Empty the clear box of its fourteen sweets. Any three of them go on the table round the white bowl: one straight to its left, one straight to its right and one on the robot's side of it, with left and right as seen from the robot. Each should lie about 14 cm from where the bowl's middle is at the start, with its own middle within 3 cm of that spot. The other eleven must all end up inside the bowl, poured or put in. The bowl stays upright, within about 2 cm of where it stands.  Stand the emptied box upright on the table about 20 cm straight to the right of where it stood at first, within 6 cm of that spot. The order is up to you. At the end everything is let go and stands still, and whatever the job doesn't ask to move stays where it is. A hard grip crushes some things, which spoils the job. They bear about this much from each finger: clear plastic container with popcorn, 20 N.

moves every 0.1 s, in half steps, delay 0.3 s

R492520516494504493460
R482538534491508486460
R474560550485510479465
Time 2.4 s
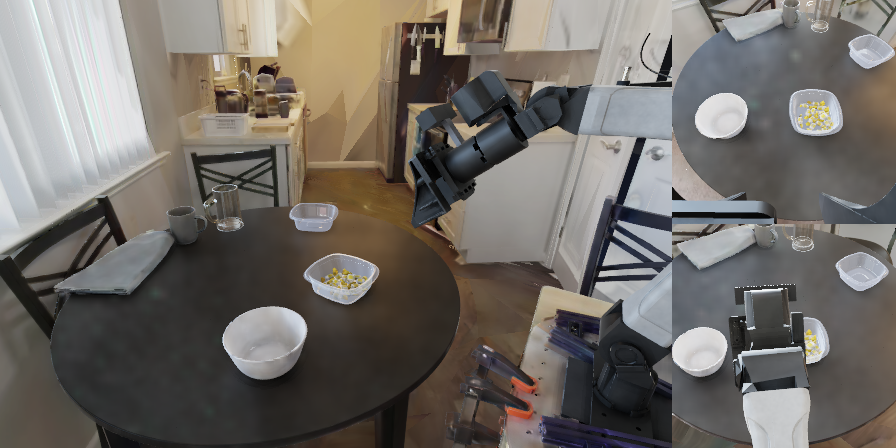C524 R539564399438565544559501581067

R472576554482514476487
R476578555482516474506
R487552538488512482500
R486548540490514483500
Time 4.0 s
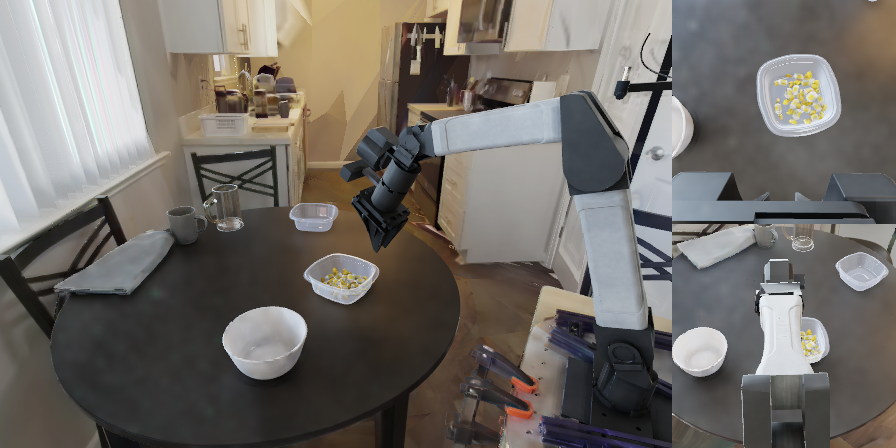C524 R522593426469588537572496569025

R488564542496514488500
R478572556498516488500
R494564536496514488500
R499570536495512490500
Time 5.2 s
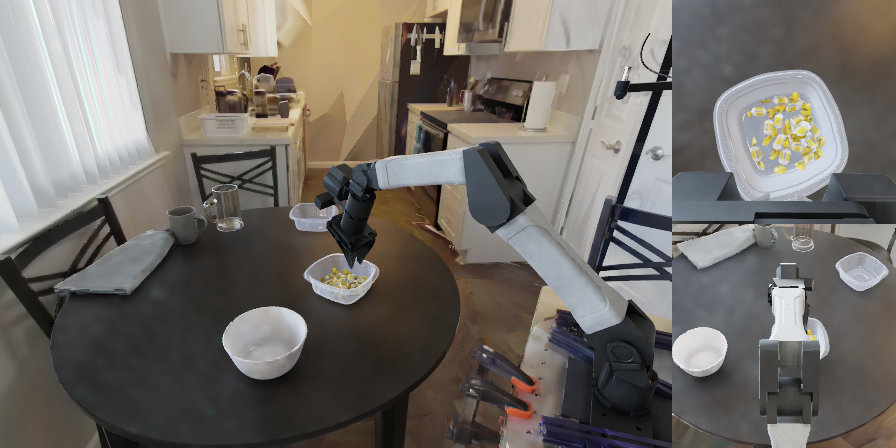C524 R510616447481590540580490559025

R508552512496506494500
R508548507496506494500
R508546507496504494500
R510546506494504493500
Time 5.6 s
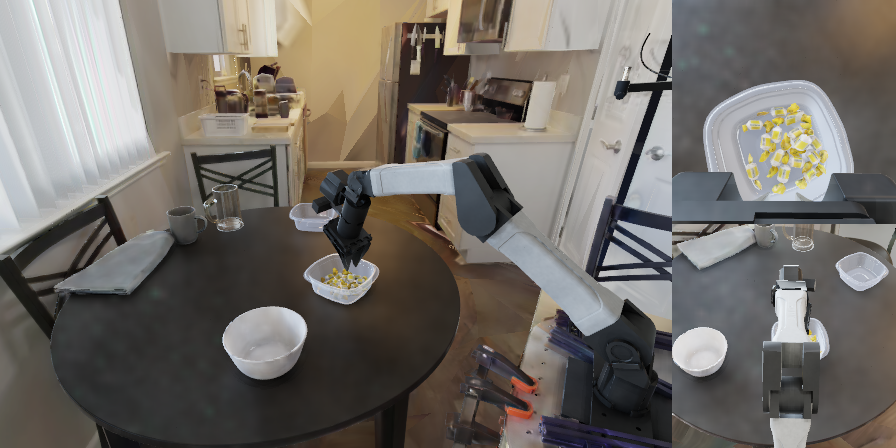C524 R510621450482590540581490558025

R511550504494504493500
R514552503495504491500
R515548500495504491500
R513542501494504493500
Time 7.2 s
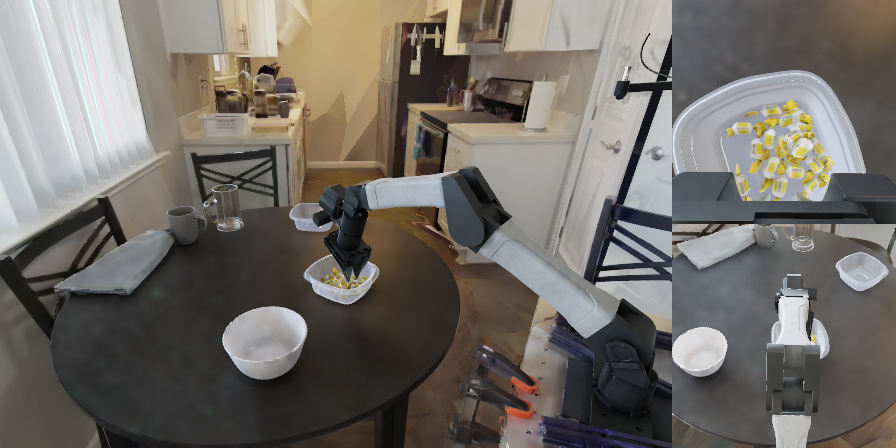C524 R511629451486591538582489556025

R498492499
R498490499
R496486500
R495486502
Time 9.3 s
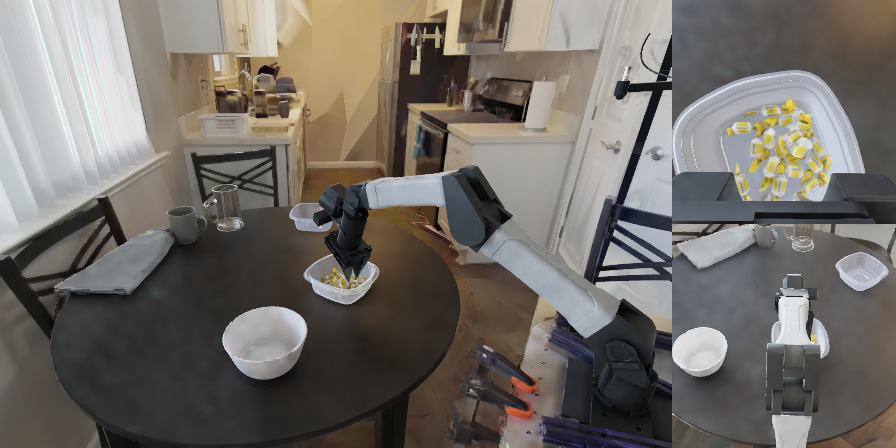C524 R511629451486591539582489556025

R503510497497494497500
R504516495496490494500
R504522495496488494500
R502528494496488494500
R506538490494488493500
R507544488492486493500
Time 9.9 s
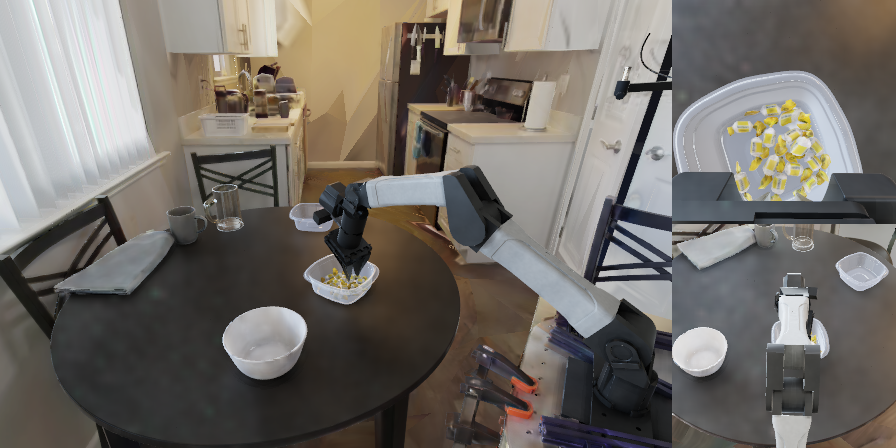C524 R511627451486591539581489557025

R508548486490484492500
R508552484488484491500
R508552484490486492500
R508552486490490492500
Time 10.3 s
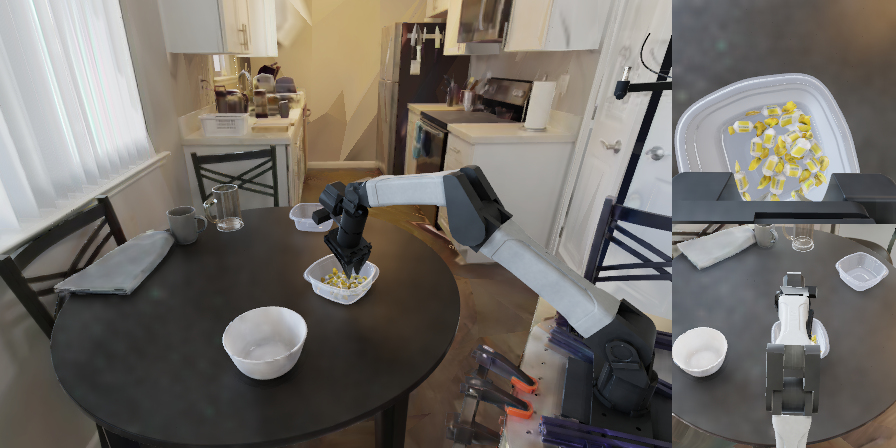C524 R511627452485591538579488560025

R508552486490492492500
R508552486490494494500
R508550486490494494500
R508550486490494494500
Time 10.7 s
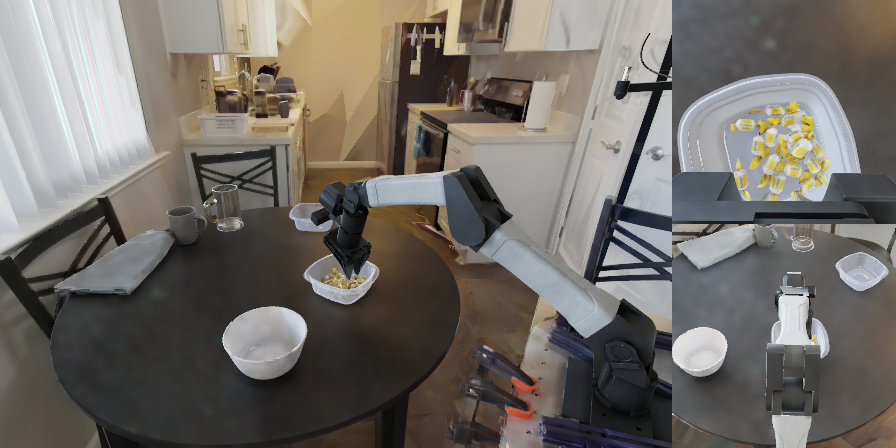C524 R511627451485591538577487562025

R508550486492494493500
R507542488494496493500
R505526493495498496500
R504512495
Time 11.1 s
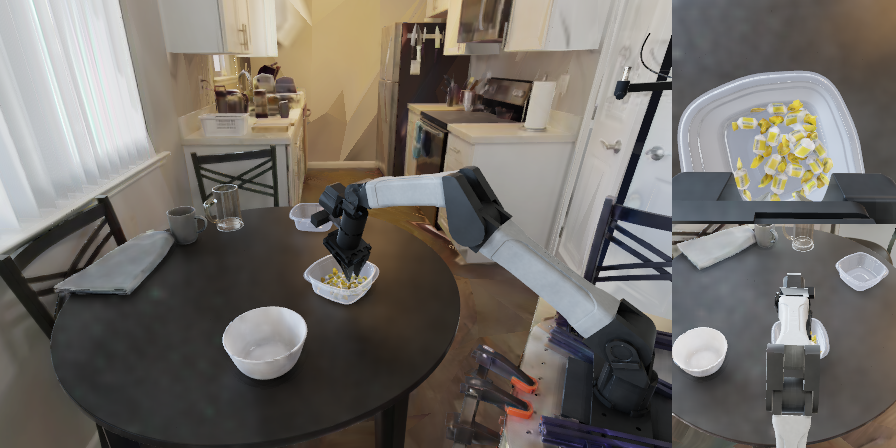C524 R511630450485592535576488564025

R503506497
hold
hold
hold
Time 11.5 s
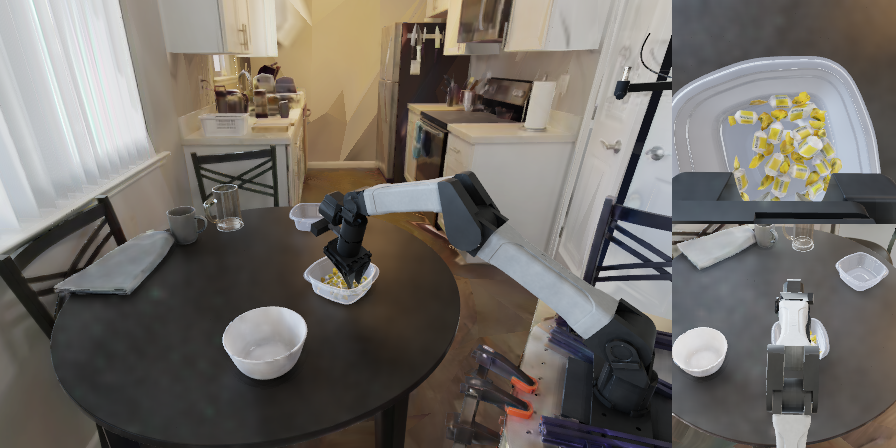C524 R512633450486593533575488565025

hold
hold
hold
R499496502
R499496502
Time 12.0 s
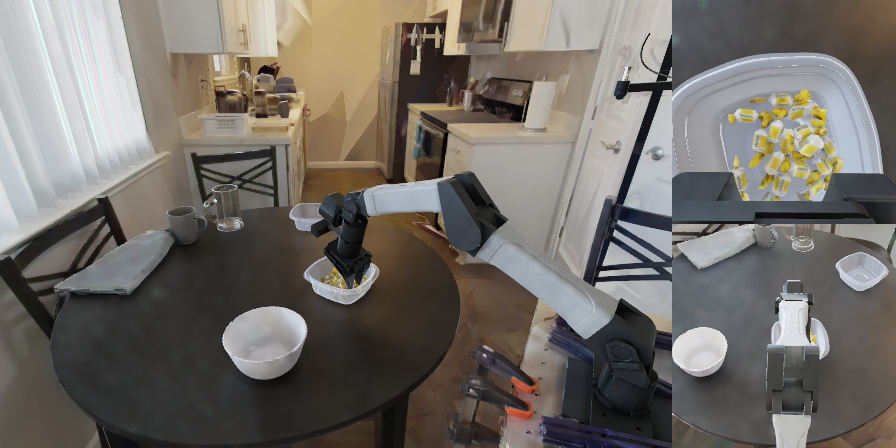C524 R512634449487594533575488565025

R499504502
R497512503
R499516502
R499518502499500497500
R503524499
R500528500
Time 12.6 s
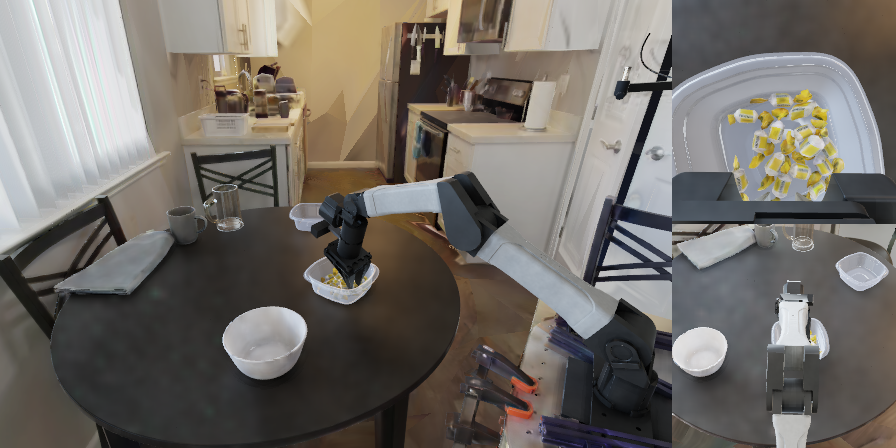C524 R512634450486593533575488565025

R499522504
R495512507
R494504509
R495504507
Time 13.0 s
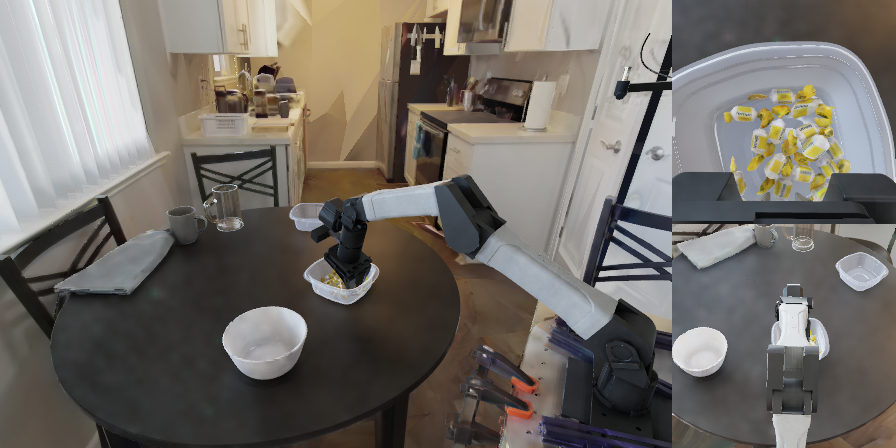C524 R513638449488594531575488565025

R495504507
R495504507
R495504507
R495502507
R495498507
R496498505
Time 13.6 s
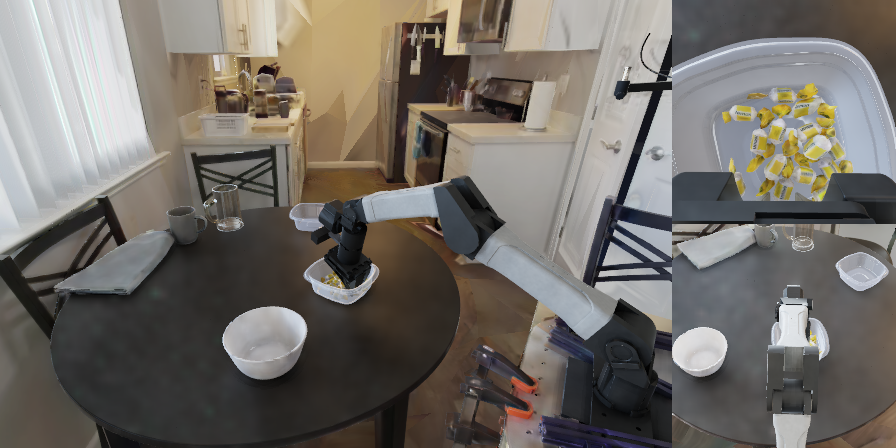C524 R513639449488594531575488565025

R499498504
hold
hold
hold
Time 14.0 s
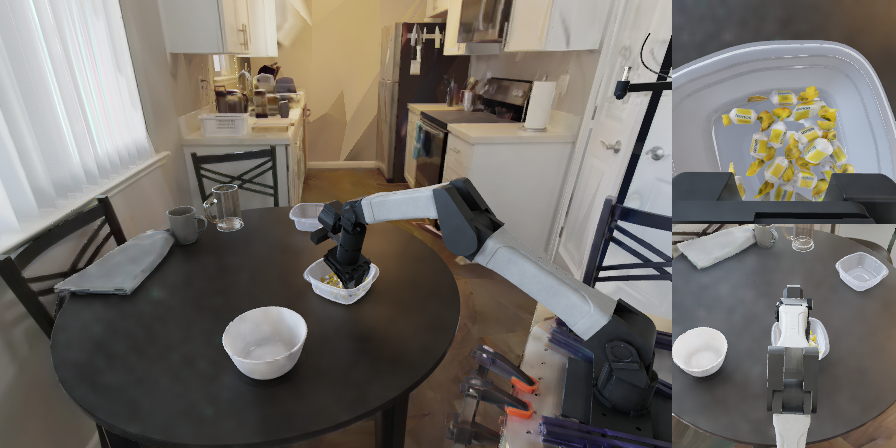C524 R512639450487594532575488565025

hold
R502498501498500499495
R502498501498500499495
R500498500498500499495
R501502496498500499495
R501504496498500499495
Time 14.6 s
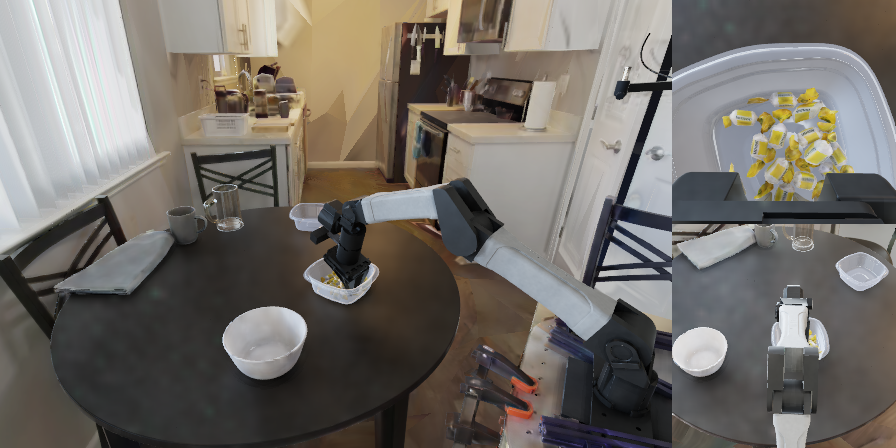C524 R511638450487594532575488565018

R503504497498500499495
R503504497498500499495
R503504497498500499495
R503504497498500499509
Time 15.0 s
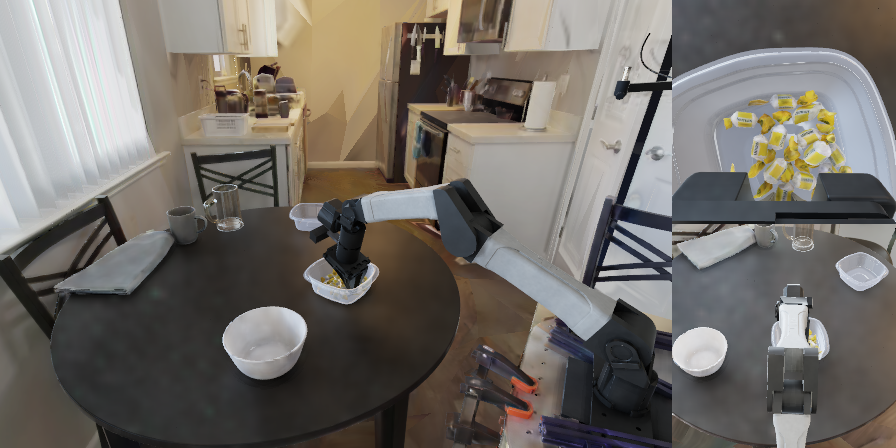C524 R511638450487594532575488565015

R503504497
R503504497
R503504497
R501504496
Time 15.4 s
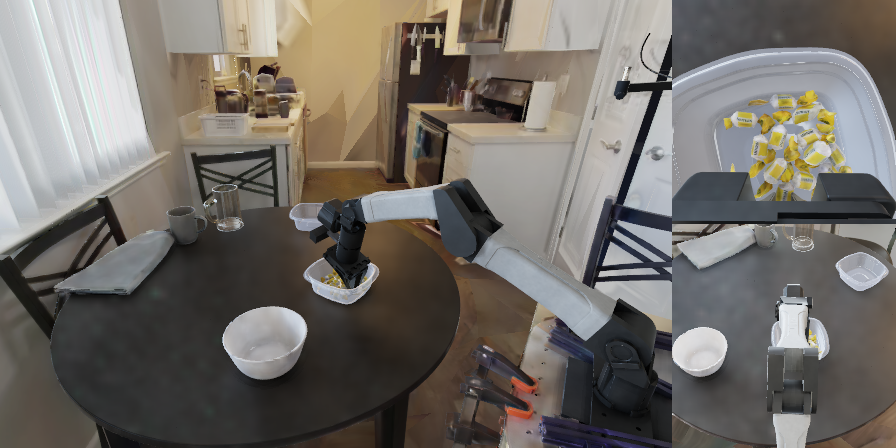C524 R511638450487594532575488565014

R501504496
R501504496
R501504496
R501504496
R501504496
R503502499
R503504499
R503504499
hold
hold
R503504499
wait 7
R499490502502500501500
R497478503504500501500
R491442507508500507500
R486406509512500513500
R476368501517502517500
R460330499523504524500
R456336508524504527500
R459362512523504524500
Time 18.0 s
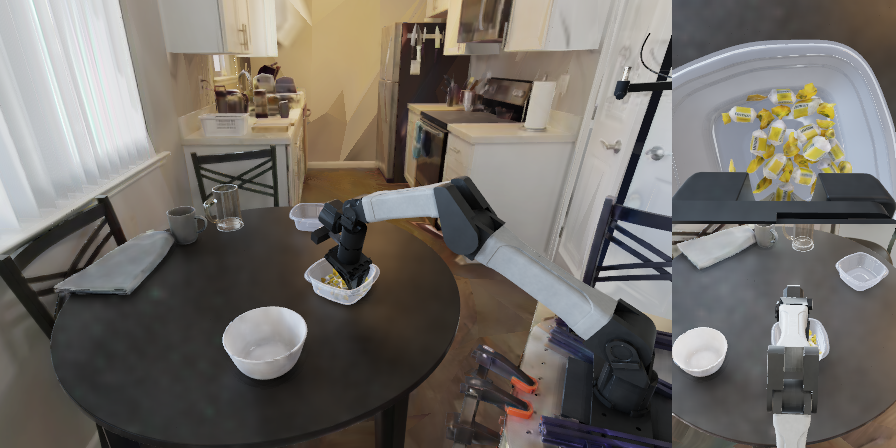C524 R514636448489594531575488565015

R451374483522504521500
R441376453522504521500
R430378433521502523500
R433380456520502525500
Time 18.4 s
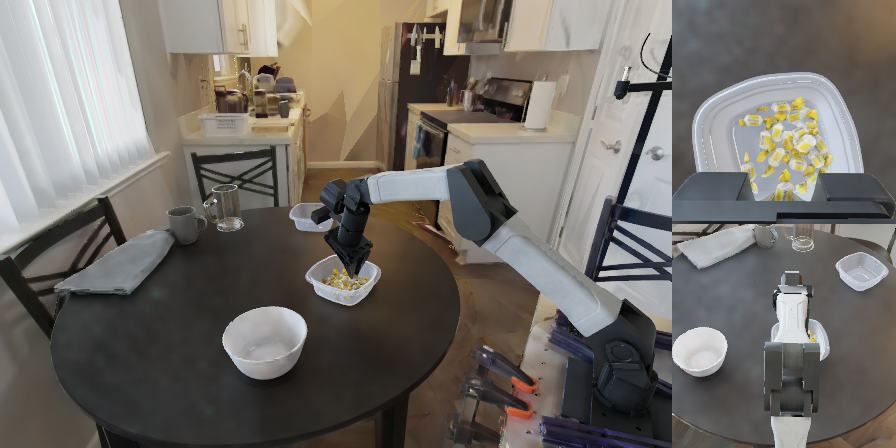C524 R511624448483592536576489564015

R437386462520504525500
R444398463518506524500
R459412478518508520500
R452416464517508522500
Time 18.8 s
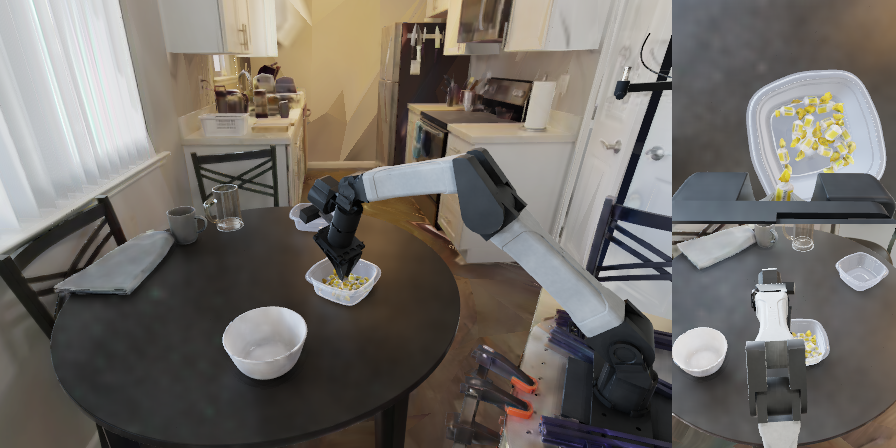C524 R503618436479590537574490566015

R443416449516506524500
R437414436516506524500
R444412456515506523500
R443414458516506526500
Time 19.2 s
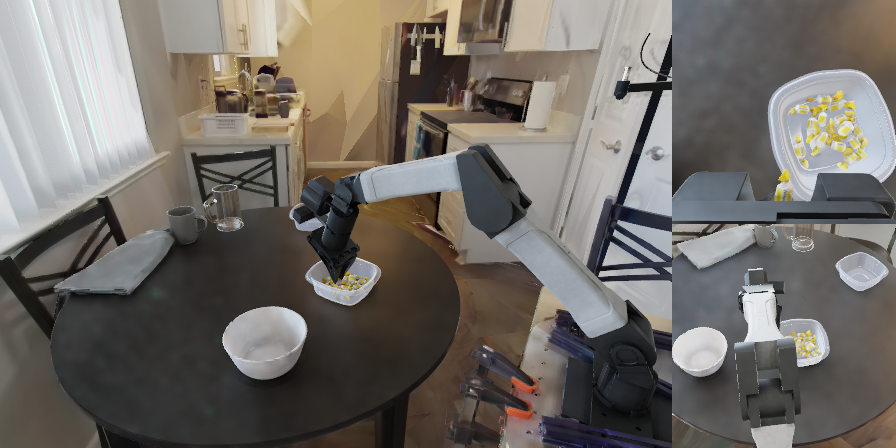C524 R499618427478589539575490565015

R441416453515508527500
R440416444515508527500
R448416458516508526500
R444414452514506529500
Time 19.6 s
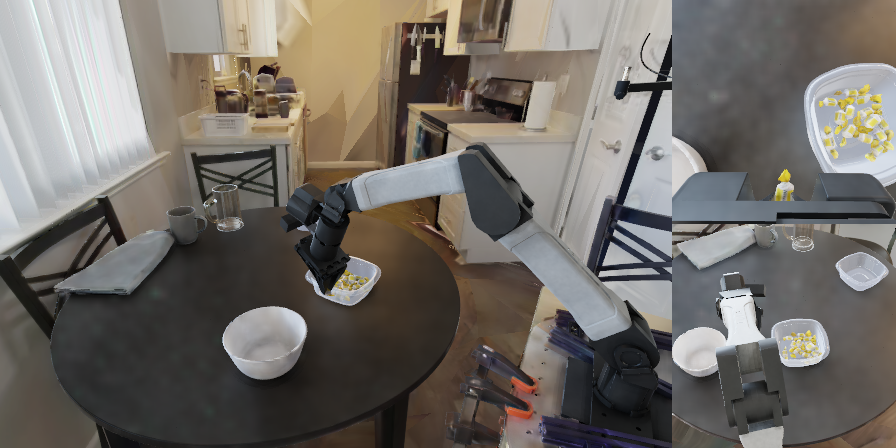C524 R494617419476588540575491565015

R443414449514508531500
R437414441514510531500
R449416456512508529500
R444416450512506530500
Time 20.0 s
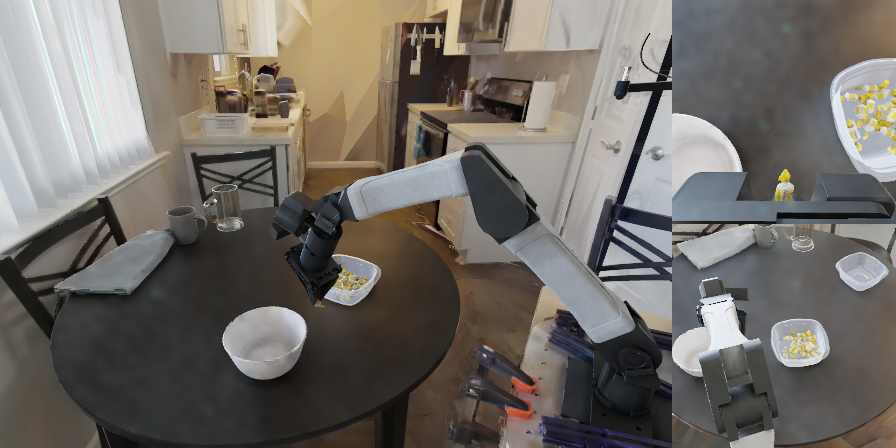C524 R489617409472586542576493565015

R444416446511508532500
R436414438510508534500
R446414453509508532500
R443414448508506533500
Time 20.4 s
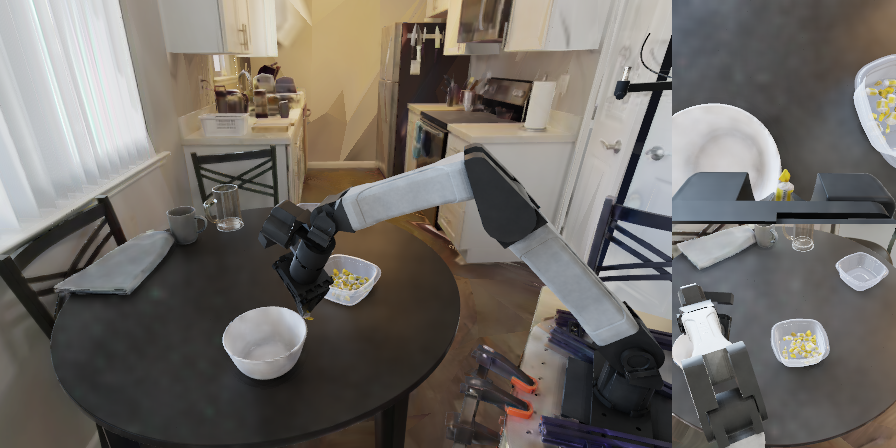C524 R483617399469584544576495565015

R442416445508508535500
R439416437508508535500
R448414452506506533500
R444418446505506532500
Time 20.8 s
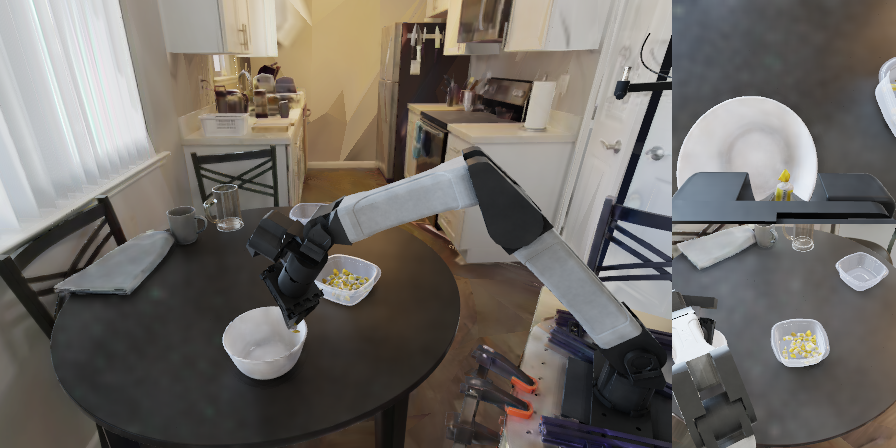C524 R477617389463581545577499564015

R438422443504506534500
R432424437503506536500
R438426450502506533500
R435440446503504531500
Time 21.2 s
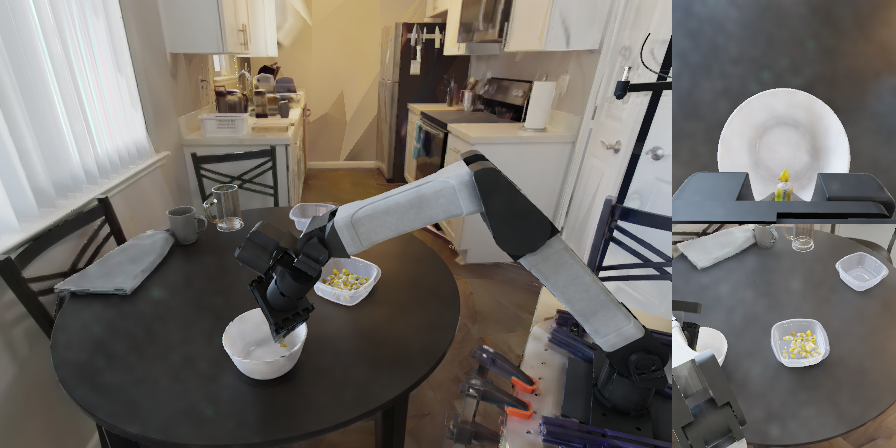C524 R473616380459579545576503565015

R424452446503506531500
R417464444501506530500
R418488442500504526500
R420502447499504525500
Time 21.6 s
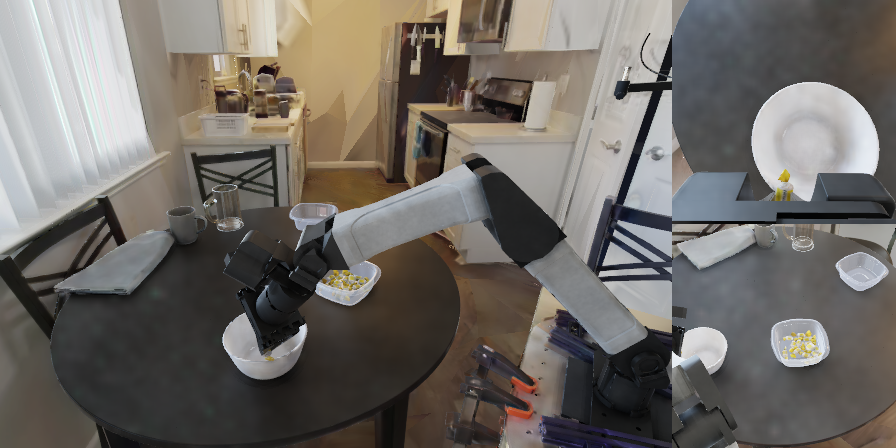C524 R466615370453575545576508565015

R420508458499504523500
R426512475500506522500
R430510485501506520500
R436502492501506520500
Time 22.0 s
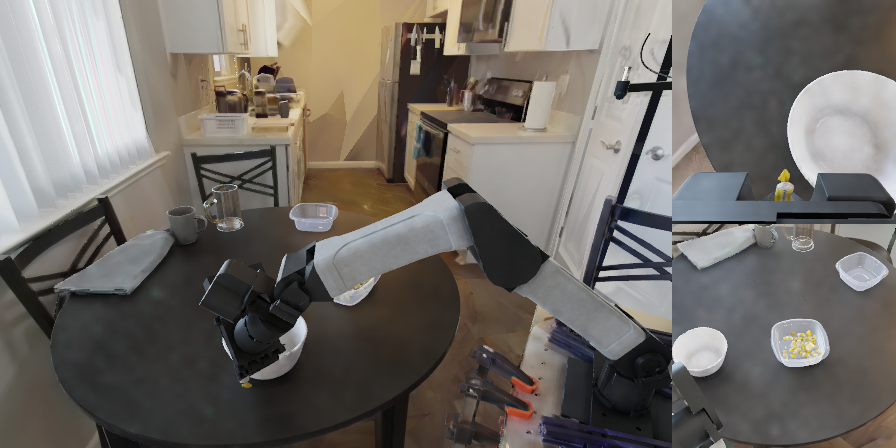C524 R458626362451575544575511566015

R440490494503504520500
R446480496503504520500
R449470497503504520500
R451464498503504520500
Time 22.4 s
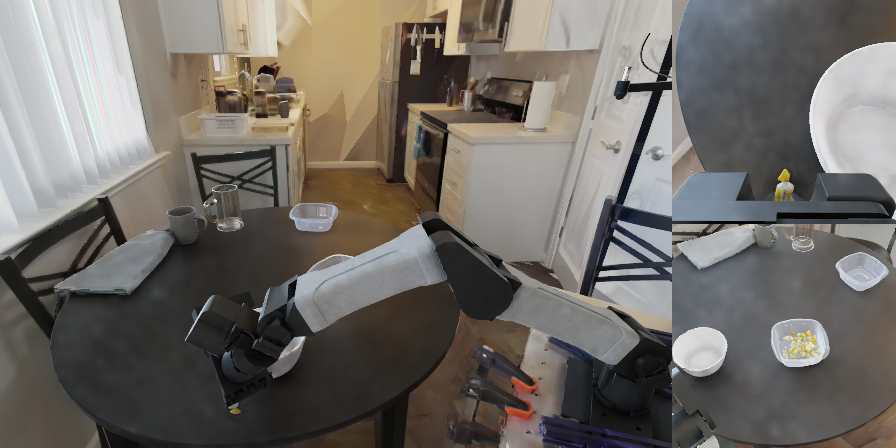C524 R454637362451575544575510565015

R456468498502504518500
R460472497502504518500
R465474497500504515500
R467478498500504515500
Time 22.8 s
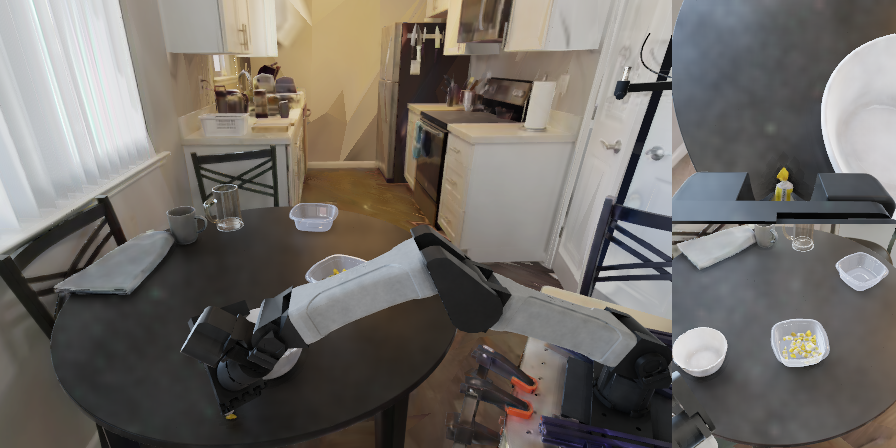C524 R452638362450574545575511565014

R467484498499504513500
R469486496499502513500
R474486496499502513500
R479484494500502511500
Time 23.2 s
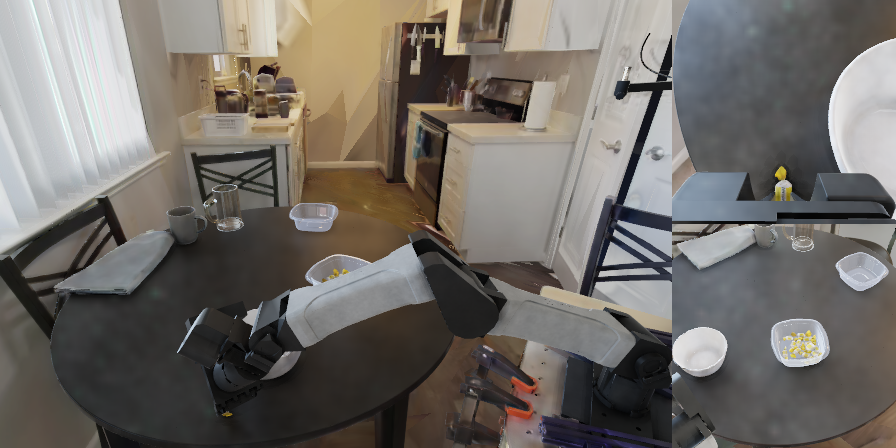C524 R450638363449573546575512564014

R481484493498502510500
R481484493499502508500
R481484493499502508500
R483484493499502508500
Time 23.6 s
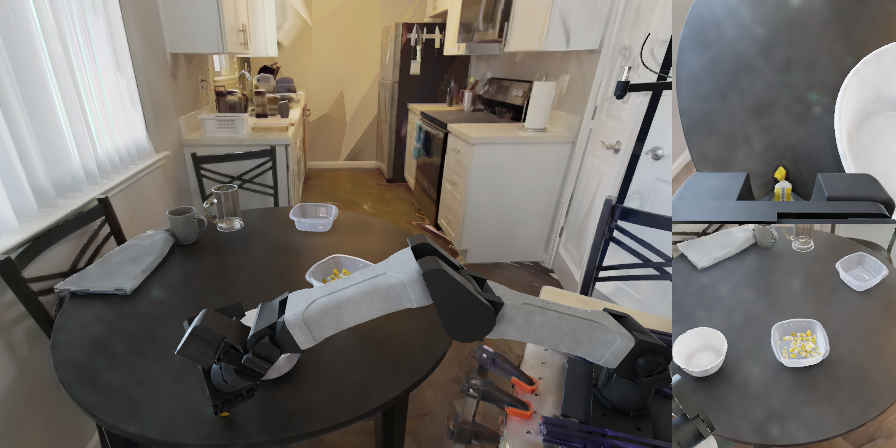C524 R449639363448572546575513564014

R488484497499502508500
R488484497500502506500
R492486499
R494486498
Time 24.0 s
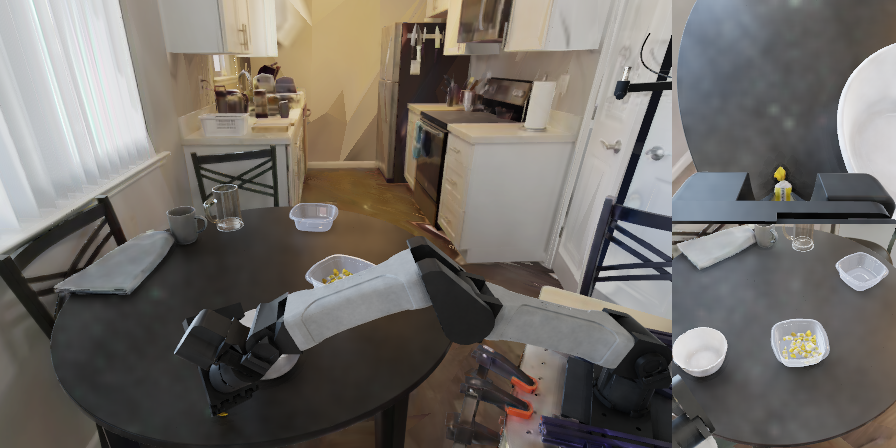C524 R448639363447571546576514564014

R494484498
R494486500
R494486500
R494486500
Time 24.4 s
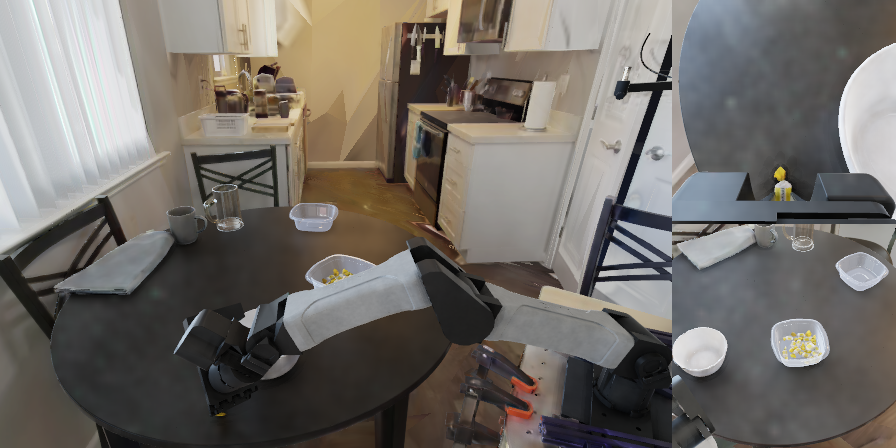C524 R447638363447571546576515563014

R498492499
hold
hold
hold
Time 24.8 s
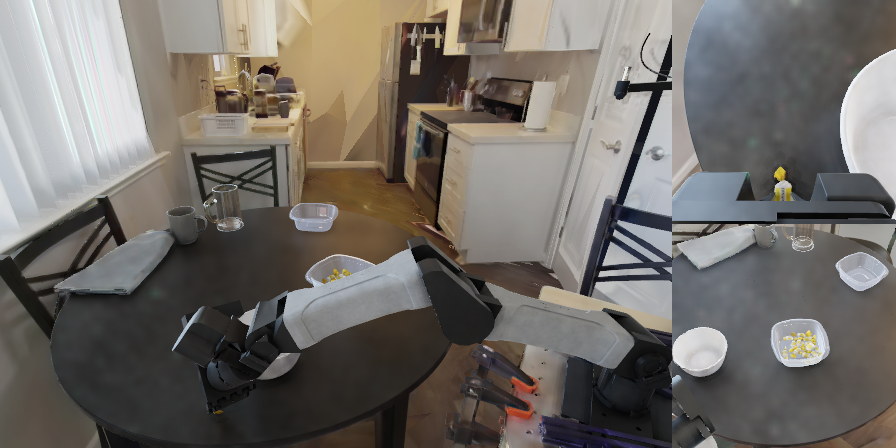C524 R447637363446570546576516563014

R498490499499500502514
R496482499500500504511
R498446493498498506505
R499410487496496509500
R519376484495494507500
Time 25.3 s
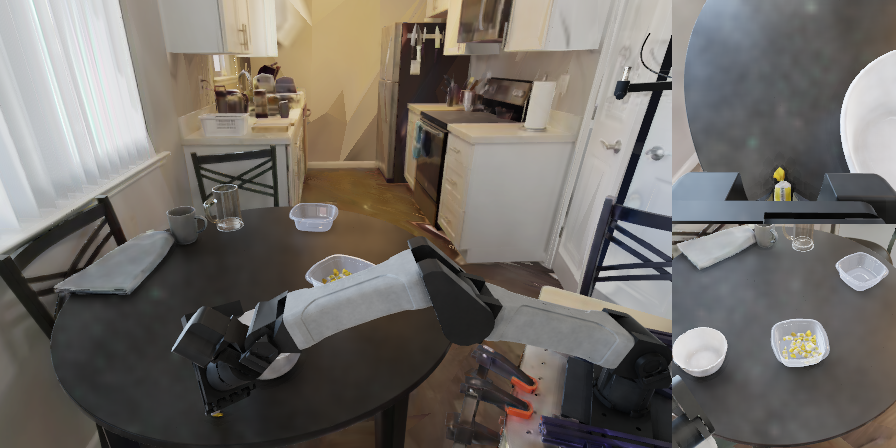C524 R447637363446570547576516563029

R533344481493494508500
R553346508490498505500
R565366536487504501500
R565416560484508496500
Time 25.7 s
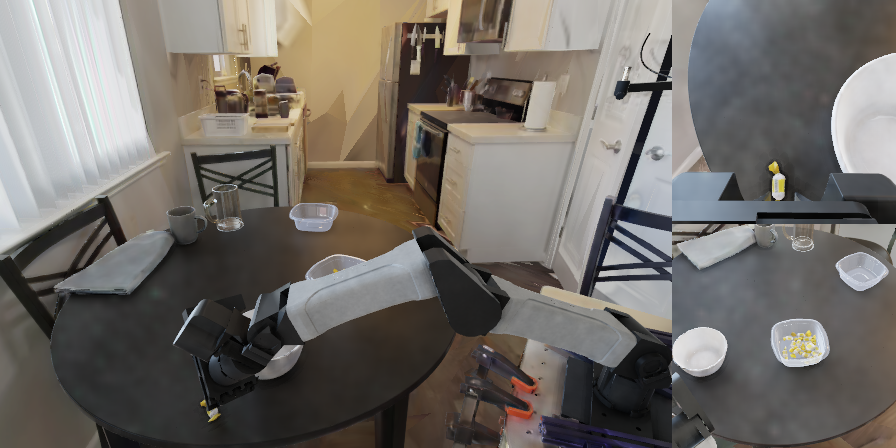C524 R450628361447572546575515564024

R560458582485512494500
R557484589486514492500
R546490559488510493500
R540480550488510497494
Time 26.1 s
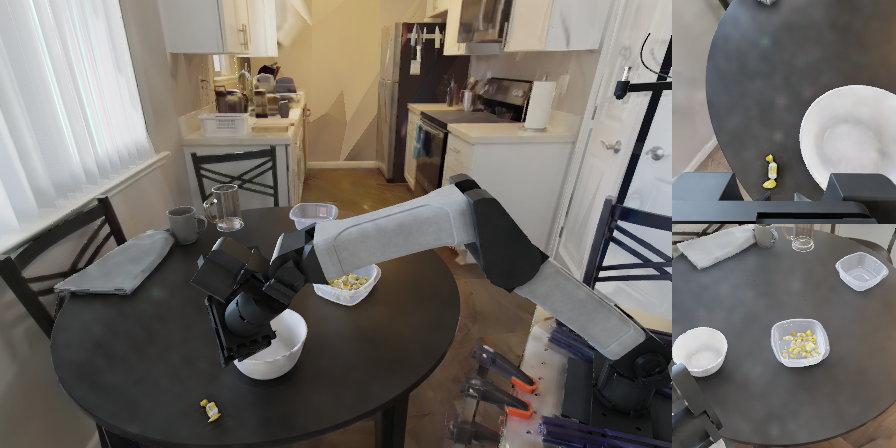C524 R459611368449574544577518561024

R538470556487510499494
R543468564486512499500
R534468556488510502500
R535468563488512502500
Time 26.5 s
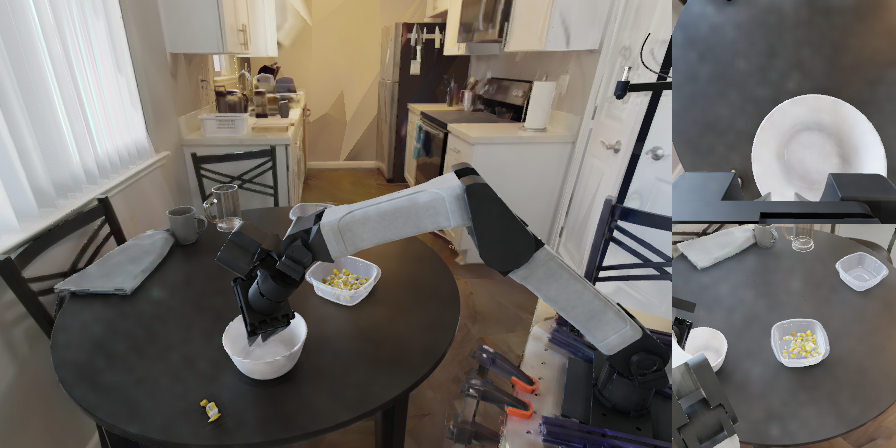C524 R466614379458580544583514554016

R540468561487514501500
R545468565485514500500
R533464554487512506500
R530460559488512508500
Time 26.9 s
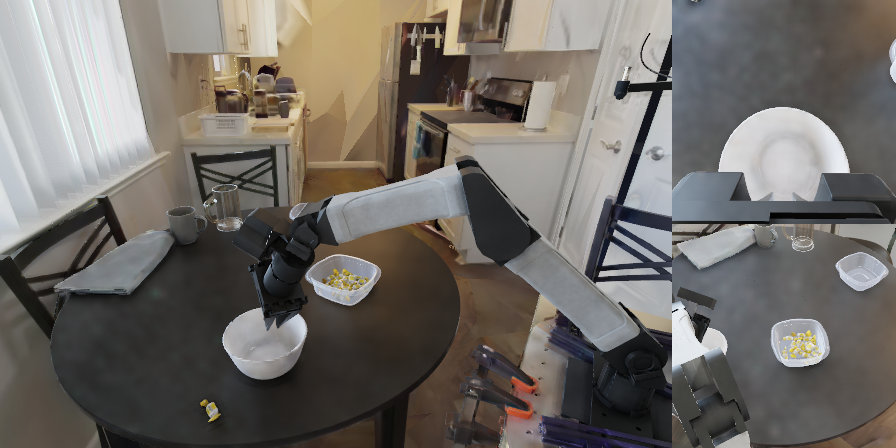C524 R472615389464583543587513547018

R534458561488514508500
R541460566487516506500
R531462553491512507500
R528460560492514510500
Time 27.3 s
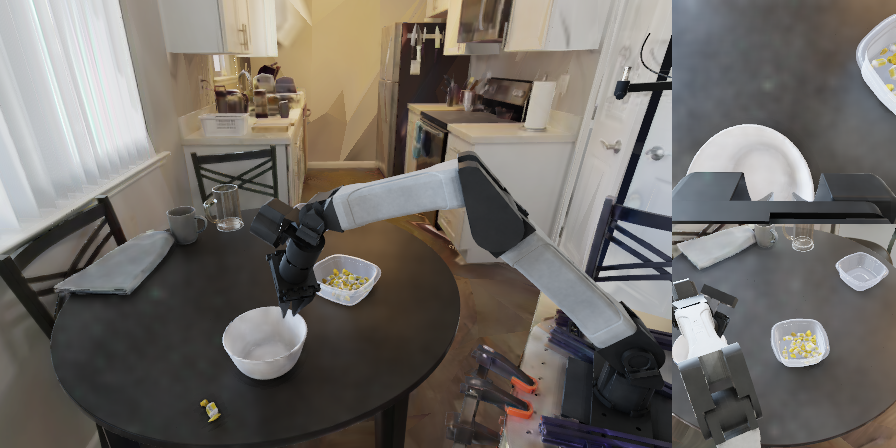C524 R479615400470586541591513538018

R527458562491514512500
R531458568489516511500
R522456558491514512500
R522458565493514512500
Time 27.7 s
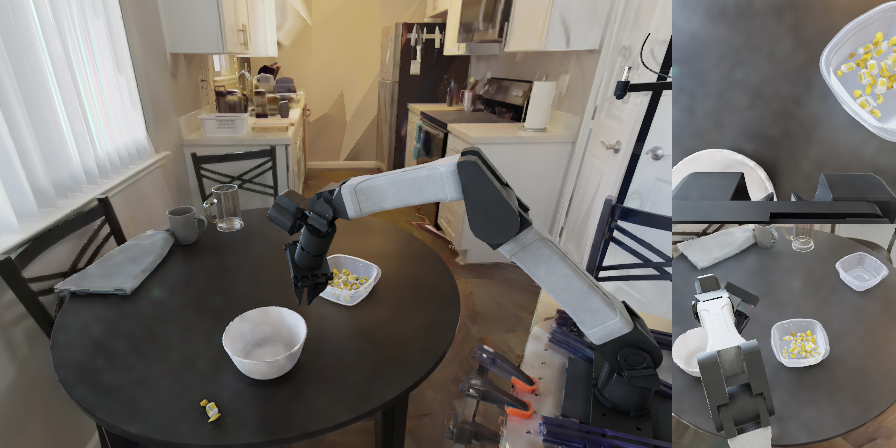C524 R484616409475588540594513531018

R526466566492514510500
R530474570490516509500
R522484558492514510500
R530500561493514508500
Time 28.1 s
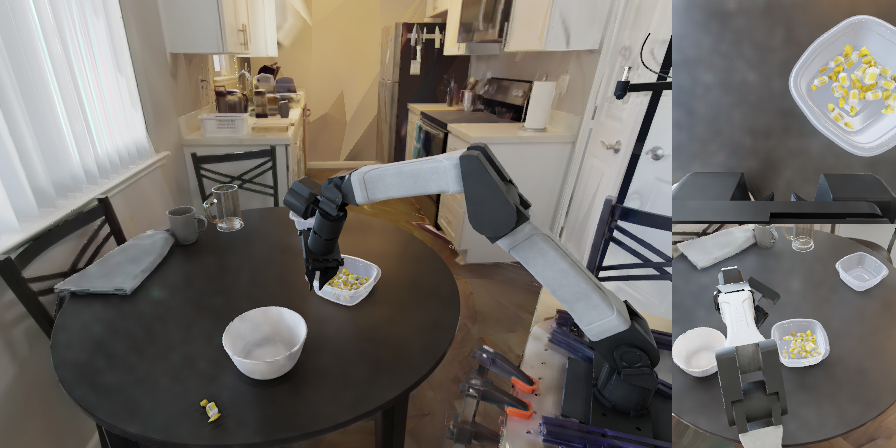C524 R490611420477589539596516521018

R535512559490514505500
R538510567490516505500
R530508555491512505500
R532514560494514504500
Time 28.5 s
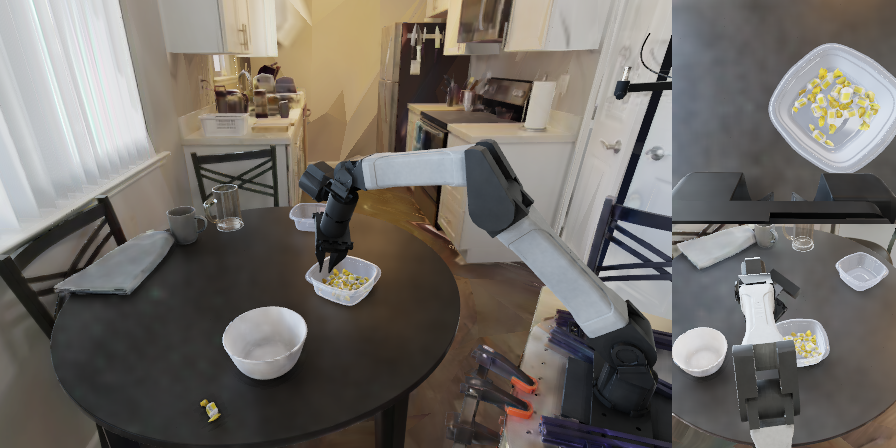C524 R496609431478589539597519512018

R532520560494514504500
R536528566492516503500
R532526549492512503500
R527540536491510501500
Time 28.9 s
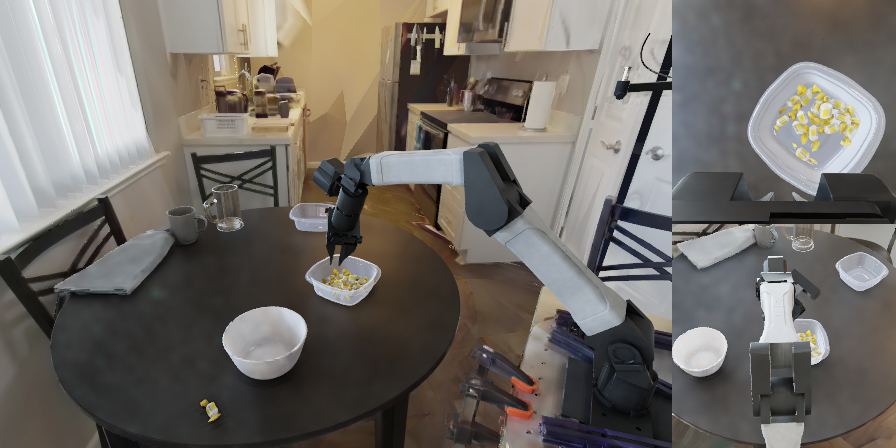C524 R500610440480589540598520505018

R517546522492506499500
R512554518490504498500
R512552513490504498500
R510542513492504499500
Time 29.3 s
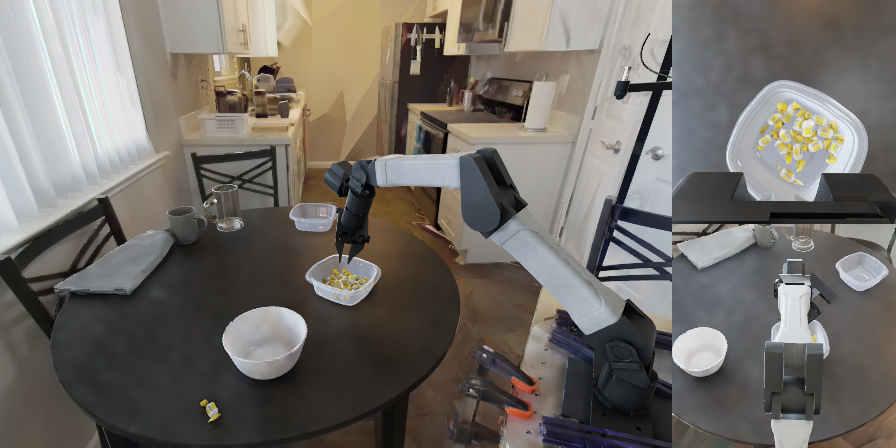C524 R506616448484591539598519498018

R510524513496504500500
R508518512
R505516509497502503500
R507522505496502500500
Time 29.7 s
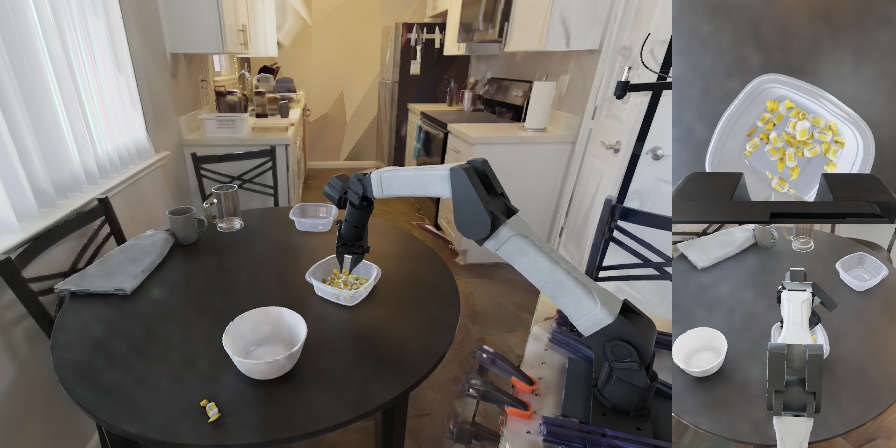C524 R507623448486593535599516497018

R510530502492502499500
R510534502493502497500
R509532504494502500500
R509520506
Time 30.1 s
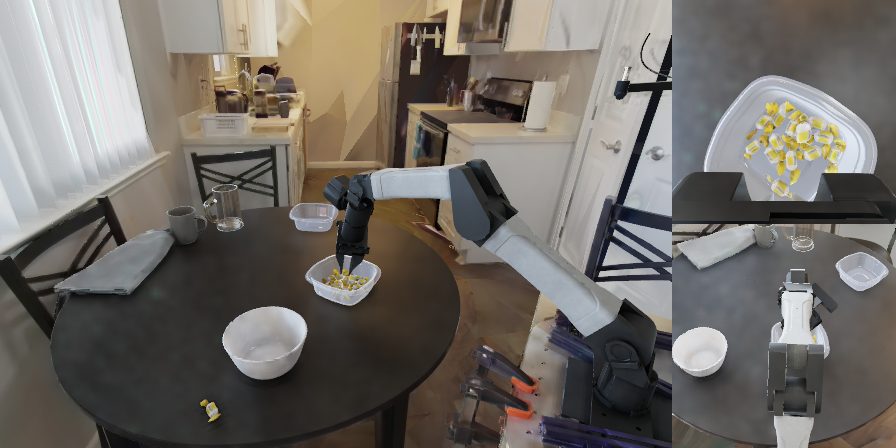C524 R506624448486592536599516497018

R506510507
R509510506
R509510504
R509510504
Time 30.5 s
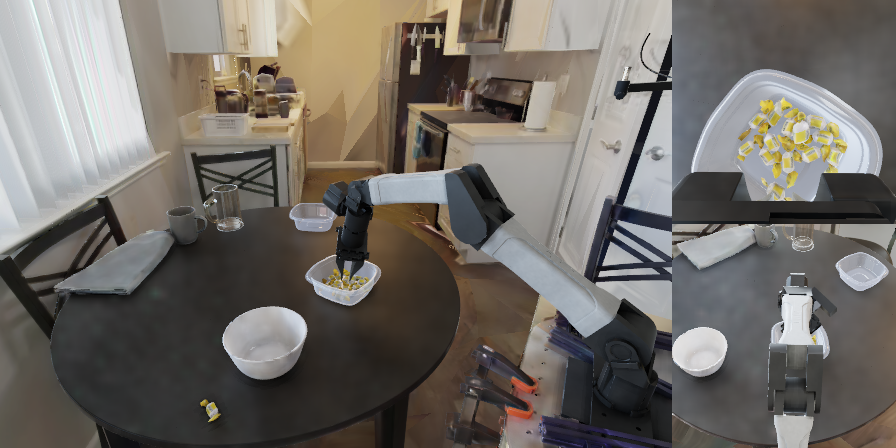C524 R507627448487593535599515496018

R509510504
R510510502
R507508498
R501506496
R498504495
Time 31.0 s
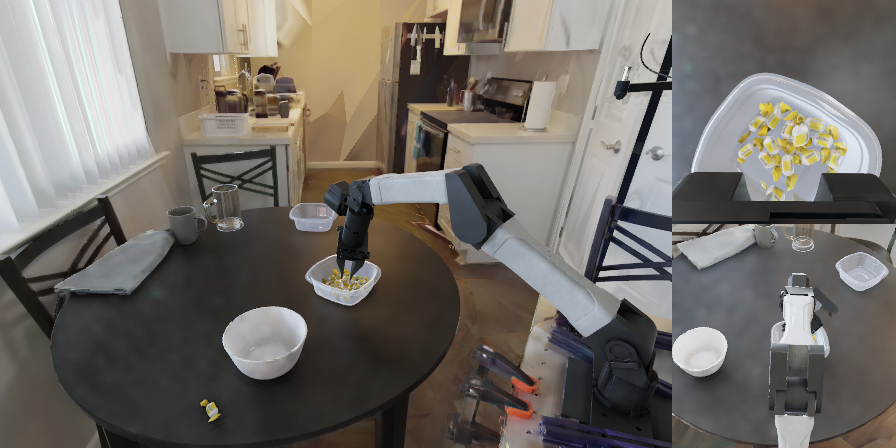C524 R508628449487593534599515495018

R497502497
hold
R499510497499500497500
R498518495
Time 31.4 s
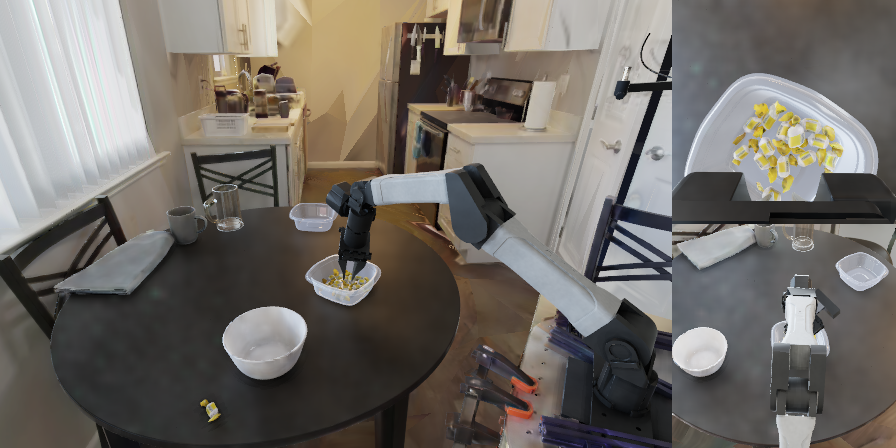C524 R508628449487593533599516495018

R498522495
R499518497
R501518496497500497500
R501522496
R500524496
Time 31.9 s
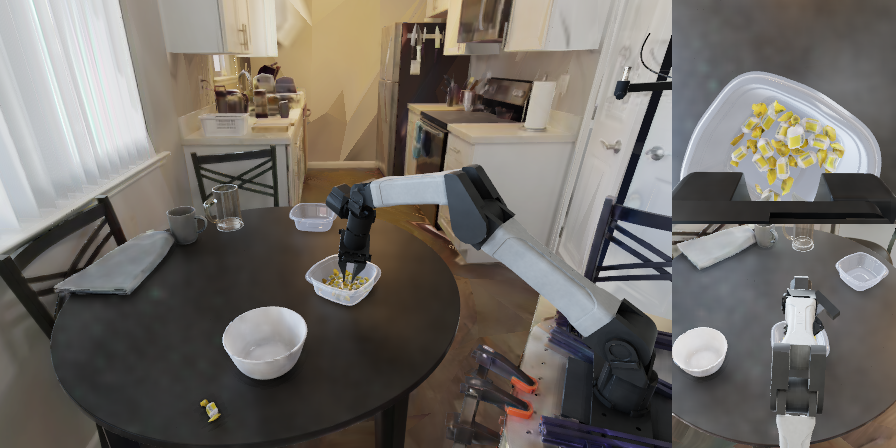C524 R508630449487594533599515494018

R499518497499498497500
R498510499
R499508497
R496506499
